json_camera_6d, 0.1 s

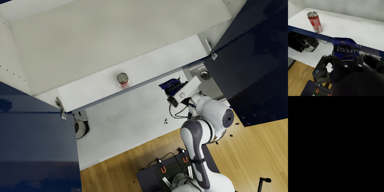R 143 -34 1020, -49 -35 80, 73 -67 16, 74. Camera 1683, 0 -25 -97
{"arm": {"position": [0.143, -0.034, 1.020], "rotation": [-0.479, -0.656, -0.582, 0.727, -0.669, 0.156], "gripper": 0.074}}

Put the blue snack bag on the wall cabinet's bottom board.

{"arm": {"position": [0.148, -0.052, 1.009], "rotation": [-0.456, -0.685, -0.568, 0.747, -0.641, 0.174], "gripper": 0.074}}
